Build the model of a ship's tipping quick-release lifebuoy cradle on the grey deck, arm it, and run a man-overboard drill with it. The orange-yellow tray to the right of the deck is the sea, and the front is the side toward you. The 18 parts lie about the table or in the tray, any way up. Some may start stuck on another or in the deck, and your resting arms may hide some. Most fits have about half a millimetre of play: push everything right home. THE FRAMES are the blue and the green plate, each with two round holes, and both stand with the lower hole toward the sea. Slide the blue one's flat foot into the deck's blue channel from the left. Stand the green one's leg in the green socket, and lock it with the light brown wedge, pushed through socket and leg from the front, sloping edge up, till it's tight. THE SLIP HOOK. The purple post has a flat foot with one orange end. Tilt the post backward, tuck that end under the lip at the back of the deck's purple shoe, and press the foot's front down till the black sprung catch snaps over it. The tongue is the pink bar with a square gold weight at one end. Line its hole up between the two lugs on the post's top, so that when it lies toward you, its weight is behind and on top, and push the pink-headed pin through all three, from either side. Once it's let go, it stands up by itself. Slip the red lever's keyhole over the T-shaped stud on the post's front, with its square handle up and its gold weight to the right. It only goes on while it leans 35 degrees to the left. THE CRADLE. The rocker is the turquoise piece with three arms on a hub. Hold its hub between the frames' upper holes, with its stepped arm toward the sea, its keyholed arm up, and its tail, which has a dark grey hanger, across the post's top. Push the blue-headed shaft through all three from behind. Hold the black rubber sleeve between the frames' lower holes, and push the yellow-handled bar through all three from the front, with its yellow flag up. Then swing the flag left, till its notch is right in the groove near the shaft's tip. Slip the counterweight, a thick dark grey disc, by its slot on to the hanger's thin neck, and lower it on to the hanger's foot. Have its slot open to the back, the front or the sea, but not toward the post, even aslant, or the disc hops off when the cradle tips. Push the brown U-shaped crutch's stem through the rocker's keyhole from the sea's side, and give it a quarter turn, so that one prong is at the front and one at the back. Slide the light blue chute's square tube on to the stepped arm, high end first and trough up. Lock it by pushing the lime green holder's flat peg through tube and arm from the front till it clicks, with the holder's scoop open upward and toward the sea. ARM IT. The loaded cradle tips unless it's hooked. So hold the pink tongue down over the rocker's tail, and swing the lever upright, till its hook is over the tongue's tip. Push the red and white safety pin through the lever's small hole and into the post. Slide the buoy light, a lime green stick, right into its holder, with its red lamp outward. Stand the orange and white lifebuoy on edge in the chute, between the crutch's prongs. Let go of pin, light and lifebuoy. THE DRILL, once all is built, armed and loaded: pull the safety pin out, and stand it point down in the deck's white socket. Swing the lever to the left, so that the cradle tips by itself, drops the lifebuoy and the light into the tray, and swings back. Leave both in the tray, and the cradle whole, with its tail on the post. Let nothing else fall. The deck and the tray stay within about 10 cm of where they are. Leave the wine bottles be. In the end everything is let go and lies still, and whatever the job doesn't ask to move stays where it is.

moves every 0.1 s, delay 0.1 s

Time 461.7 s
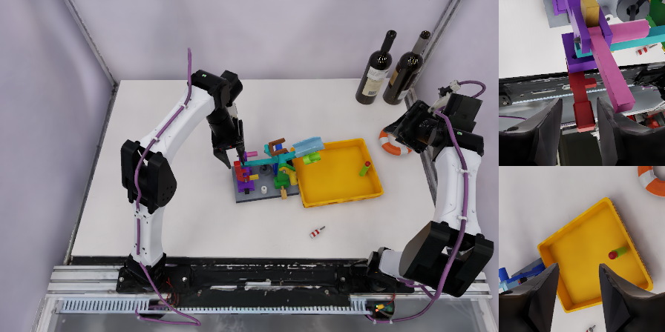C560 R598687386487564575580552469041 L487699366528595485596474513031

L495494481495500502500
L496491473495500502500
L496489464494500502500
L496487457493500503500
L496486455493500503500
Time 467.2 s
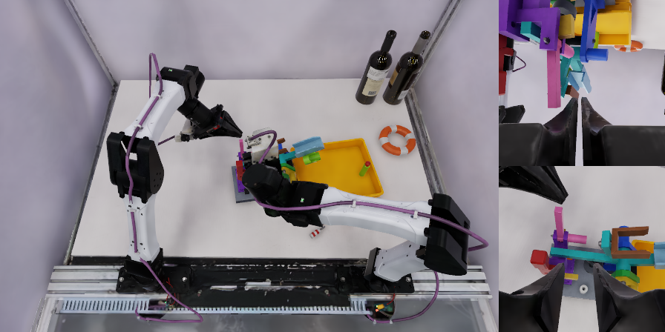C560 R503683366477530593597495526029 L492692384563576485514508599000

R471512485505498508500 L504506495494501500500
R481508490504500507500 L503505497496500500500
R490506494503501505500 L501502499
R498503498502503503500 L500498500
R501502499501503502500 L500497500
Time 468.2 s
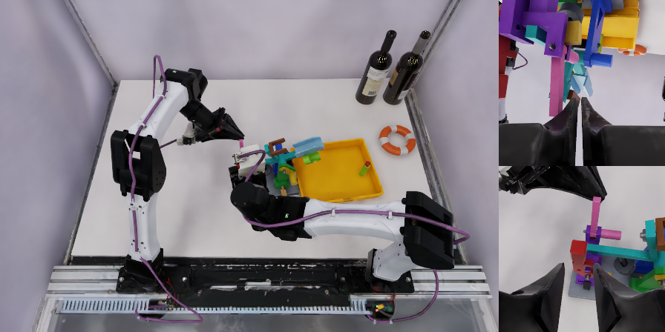C560 R495685362473524593596501528029 L493694383563575481514513598000

R501503500 L499498500
R500502500 L499497500
L500497501
L500497501
L500497501
L500497501
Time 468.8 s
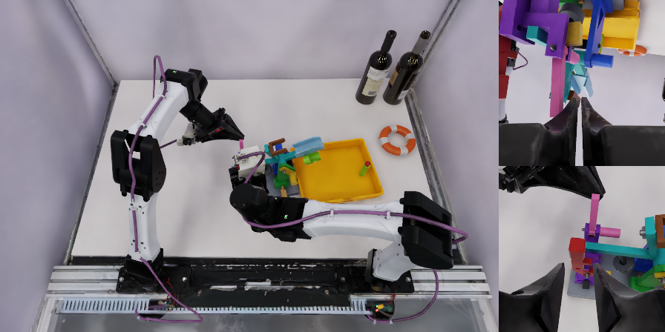C560 R495686362473524593596501527029 L493694383563575481514513598000

L500498501
hold
hold
hold
R499503506500500500495
R499506511
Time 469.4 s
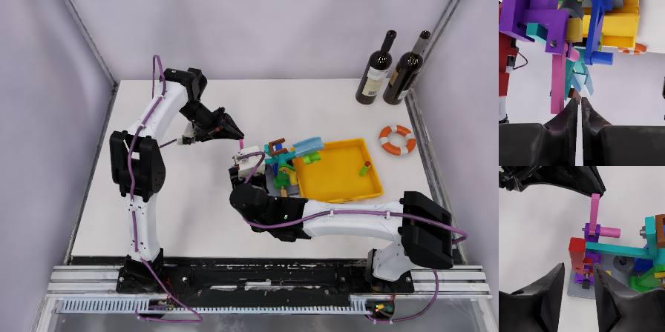C560 R495686362473524593596501527028 L493693383563575482514512598000

R496510518
R493512522
R492513524501499499500
R489511521501498498500
R482506510502497493500
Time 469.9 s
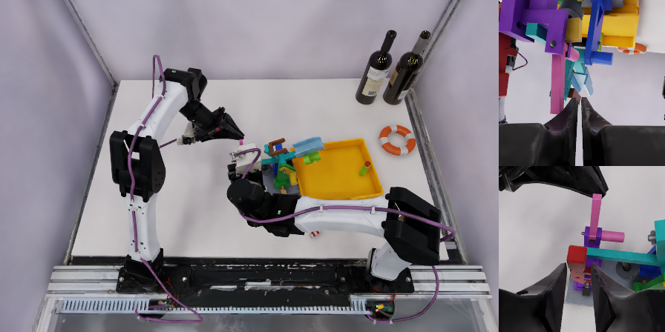C560 R493693368475525594597500526025 L493693383563575482514512598000

R475501502503497489500
R473496500503498487500
R476496499504499485500
R487497498503500488500
R497497500502501490500
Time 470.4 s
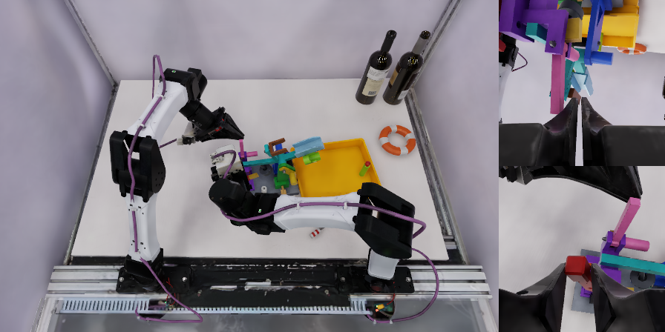C560 R484695368476526594595487528025 L493693383563575482514512598000

R503495501501501494500
R503493502501501496500
R501492502
R500491502
R500492502
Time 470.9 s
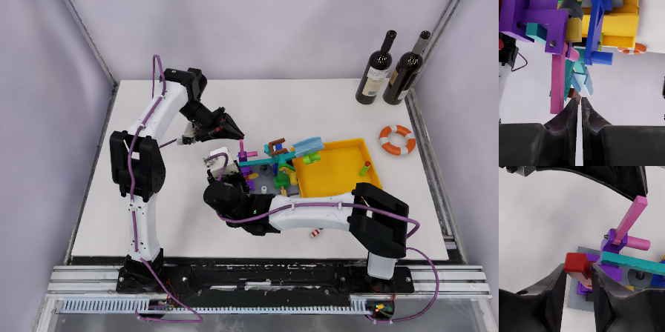C560 R484695368478527594595482527025 L493693383563575482514512598000

R501495502
R501499501
hold
hold
hold
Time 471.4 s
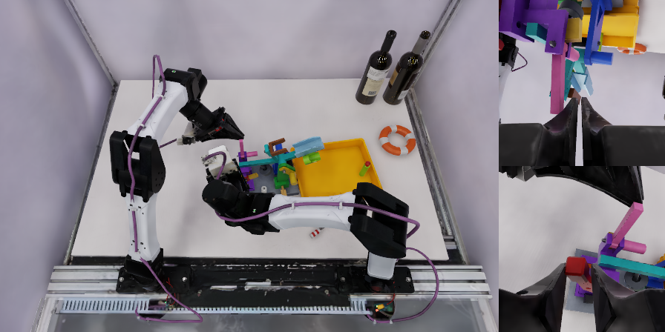C560 R484694368478526594594481527025 L493693383563575482514512598000

L500500498
L501499496
L501499491
L502499486499501500500
L503500480
L504499478
L504502478
L504503479
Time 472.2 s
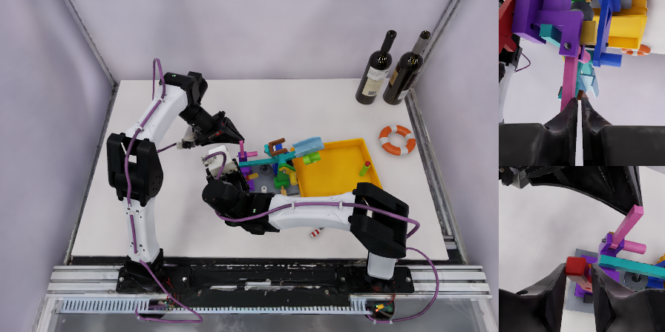C560 R484694368478526594594481527025 L494693378563575481514513598000

L504506481
L504509482
L504511484
L504513486
L504515488
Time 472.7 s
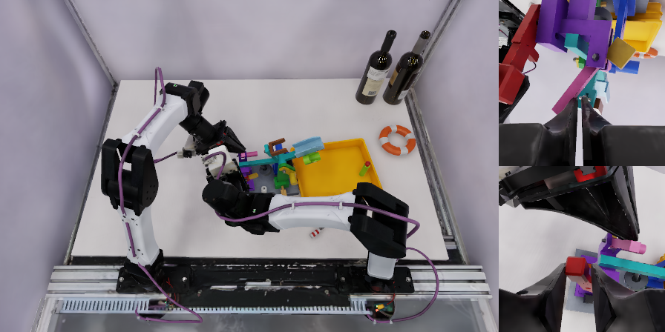C560 R484694368478526594594481527025 L494696372563575481514513598000

L503517489
L503517491
L503517492
L503514494
L502511494
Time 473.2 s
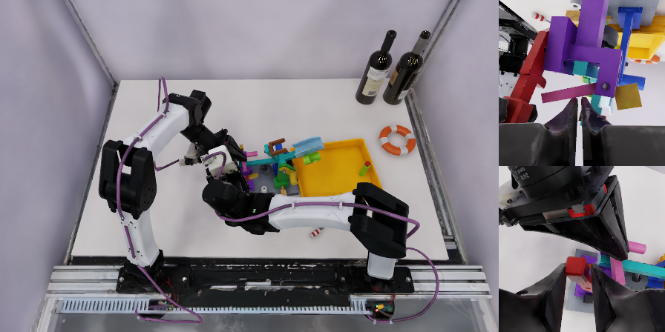C560 R484694368478526594594481527025 L495702369563575481514514598000

L502507495
L502504495
L501502495
L501502494
L501502493
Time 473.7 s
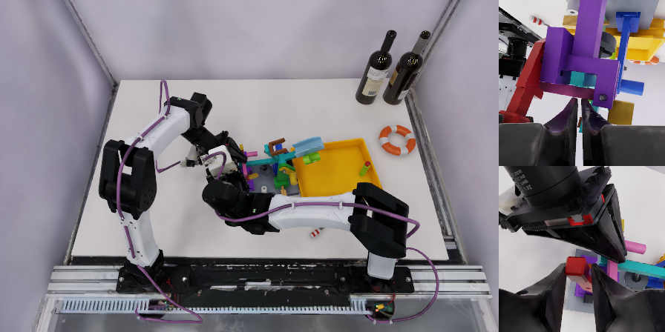C560 R484694368478526594594481527025 L495703370563575482514512598000

L501502493
L501502494
L501502496
L500502498
hold
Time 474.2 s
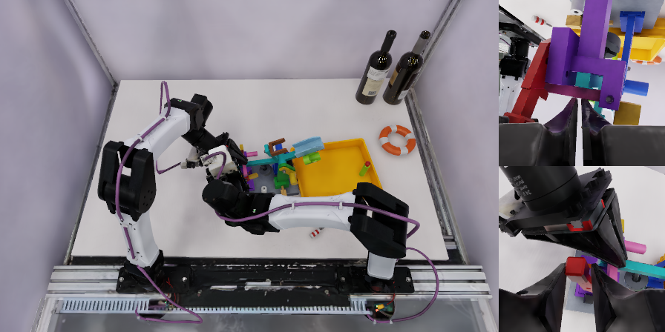C560 R484694368478526594594481527025 L495703368564575481515512598000

L499502499
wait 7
R504499502500500502500
R508497504500501504500
R512495504499500507500
R516494502498500509500
R519492503498500512500
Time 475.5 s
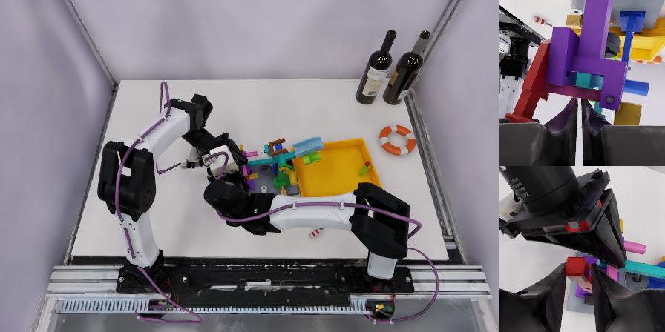C560 R485694368478526594595483527025 L495703368564575481515512598000

R518491504498500514500
R516494503498499513500
R513498502498499512500
R508500501498498508500
R504502500498498506500
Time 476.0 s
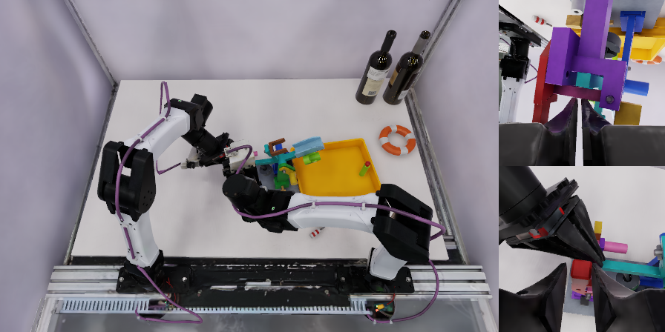C560 R492691370475523594597497526025 L495703368564575481515512598000

R502502500498498504500
R502503500
R503504500
R503503500
R503503500
